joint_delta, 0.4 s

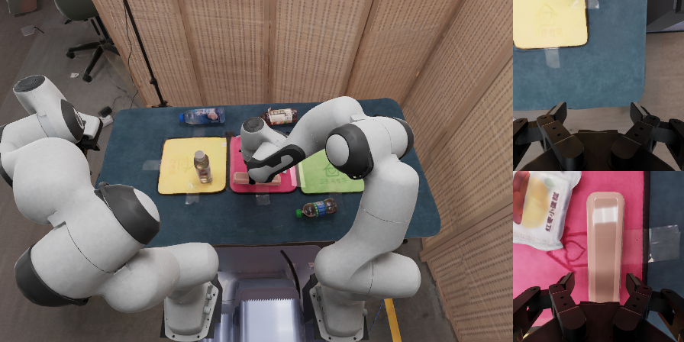R joints -7 33 37 -126 -38 149 107, 456 44 37, 1 1 -100, -100 5 -1, 69. L joints 11 -18 28 -134 10 117 79, 342 553 312, -1 1 -100, -100 1 1, 85. Camera -183 23 1161, 50 1 -86, 1 -100 0

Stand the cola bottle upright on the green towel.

R438355565410564417427516
